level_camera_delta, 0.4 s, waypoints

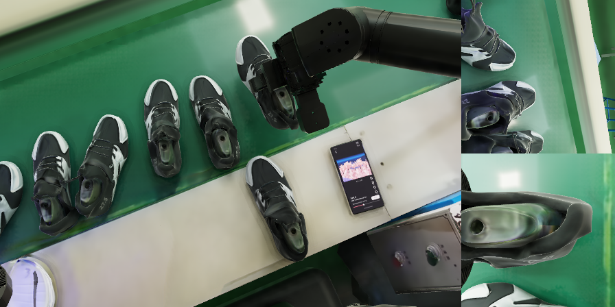R 90 861 385, -12 95 28, -92 0 -39, 62. L -447 778 -5, -2 56 83, 100 0 2, 94. Camera 943, 0 97 25, 100 0 0

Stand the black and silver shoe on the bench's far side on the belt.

R500527499500500500459
